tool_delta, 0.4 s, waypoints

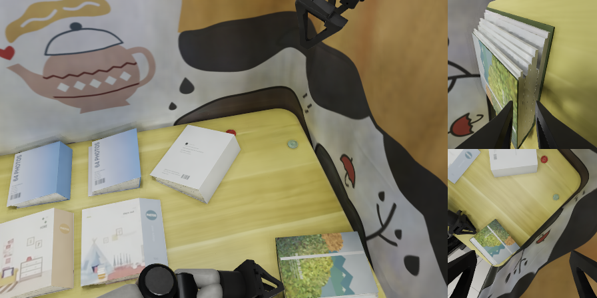R 141 327 489, -20 97 13, 55 0 83, 88. L 99 755 255, 84 52 16, -51 85 -12, 21. Camera 791, 0 78 62, 100 0 0

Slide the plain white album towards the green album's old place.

R500500500500500500501 L502503492499499502501
